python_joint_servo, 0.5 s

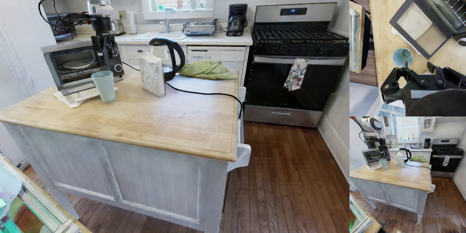R joints 30 15 -18 -110 6 116 79, 559 139 178, -13 -2 -99, 93 36 -13, 68. Camera 25 -564 383, 70 47 -53, 53 -85 -5
arm.servo_j([0.526, 0.257, -0.309, -1.914, 0.102, 2.026, 1.387])
arm.gripper.move(0.068)

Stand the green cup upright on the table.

arm.servo_j([0.547, 0.236, -0.291, -1.955, 0.049, 2.056, 1.323])
